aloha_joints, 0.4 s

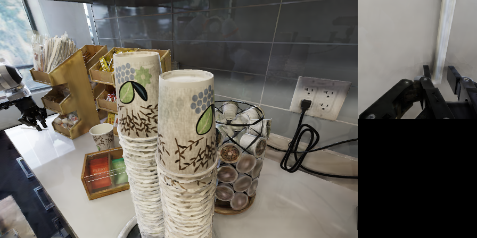R joints 41 30 19 -102 -27 120 137, 496 -365 16, -23 -11 -97, 45 -89 0, 30. Camera -556 -168 456, 54 -71 -46, -80 -60 -2
[0.717, 0.524, 0.333, -1.789, -0.477, 2.094, 2.393, 0.34]

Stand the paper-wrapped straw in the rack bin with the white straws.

[0.715, 0.529, 0.332, -1.799, -0.481, 2.123, 2.395, 0.34]
